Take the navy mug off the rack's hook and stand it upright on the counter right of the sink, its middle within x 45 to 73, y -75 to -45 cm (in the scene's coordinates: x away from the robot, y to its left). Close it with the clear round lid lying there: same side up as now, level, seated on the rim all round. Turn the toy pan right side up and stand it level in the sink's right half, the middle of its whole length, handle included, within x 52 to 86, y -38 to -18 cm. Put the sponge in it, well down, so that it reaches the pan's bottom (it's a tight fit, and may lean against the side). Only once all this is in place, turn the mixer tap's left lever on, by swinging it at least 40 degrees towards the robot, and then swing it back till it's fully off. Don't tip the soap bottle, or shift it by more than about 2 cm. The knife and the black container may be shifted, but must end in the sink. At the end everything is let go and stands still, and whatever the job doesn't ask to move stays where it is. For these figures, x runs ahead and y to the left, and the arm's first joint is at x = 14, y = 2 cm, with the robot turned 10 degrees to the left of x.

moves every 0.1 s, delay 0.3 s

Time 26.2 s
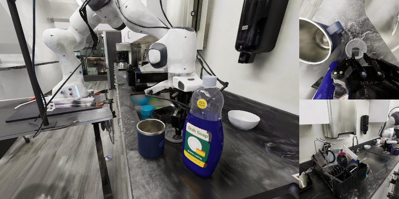C520 R532571365505600500551498586039e455451442

hold
hold
hold
hold
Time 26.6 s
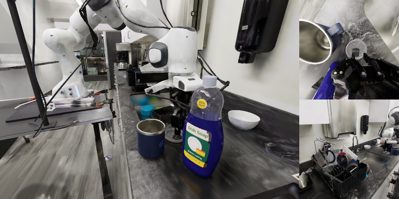C520 R531571365504600499551499586039e455451442

R496503500500500501500
R492508500500500502500
R490511500
R489514500500500503500
R490515501
R492514501
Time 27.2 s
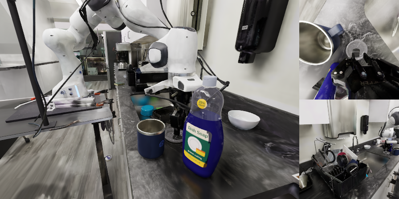C520 R530571364503600500552499586039e455452442

R494513501
R495513501500500501500
R497513501
R499513500
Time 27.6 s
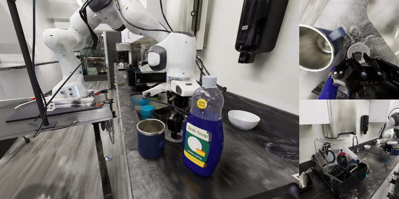C520 R528575365500600500552500586039e456453442

R500510500
R501509500
R501509500
R501509500
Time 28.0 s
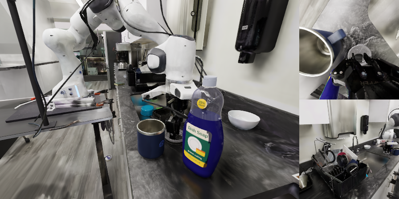C520 R527577365499600500552500586040e456454442

R501509500500500500517
R501509500500500500517
R501509500500500500515
R500508499499500500508
R500508499499500500508
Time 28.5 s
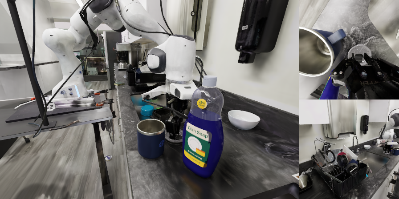C520 R527577365499600501552500586045e456454442

R500508499499500500508
R500508499499500500508
R500508499499500500508
R500508499499500500508
R500508499499500500508
R500508499499500500508
R500508499499500500508
R500508499499500500508
R500508499499500500508
R500508499499500500507
R500508499499500500508
R500508499499500500507
R500508499499500500508
R500496499499500500507
R500484499499500500507
R500457499499500500508
R500431500499500500507
R500411502500500499507
R498402505501500499507
R487418501502500499507
